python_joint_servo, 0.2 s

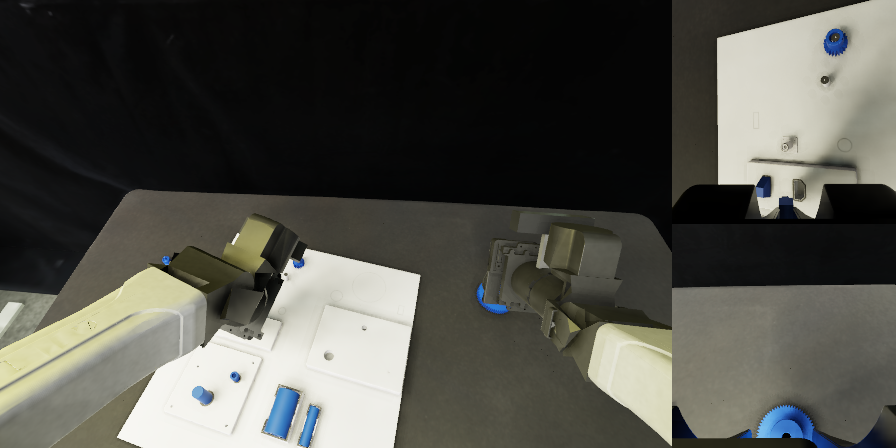R joints -2 112 71 1 -2 0, 500 -262 50, 76 0 -65, -1 -100 -1, 53. L joints -21 112 82 -41 -23 -2, 393 167 55, 43 25 -87, -19 -92 -36, 10. Camera 198 -25 569, 62 9 -78, 10 -99 -3
right.servo_j([-0.032, 1.956, 1.237, 0.013, -0.027, -0.006])
right.gripper.move(0.053)
left.servo_j([-0.369, 1.955, 1.436, -0.712, -0.399, -0.028])
left.gripper.move(0.010)

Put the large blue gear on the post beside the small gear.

right.servo_j([-0.037, 1.959, 1.209, 0.050, -0.028, -0.024])
left.servo_j([-0.373, 1.971, 1.433, -0.692, -0.377, -0.021])
left.gripper.move(0.000)
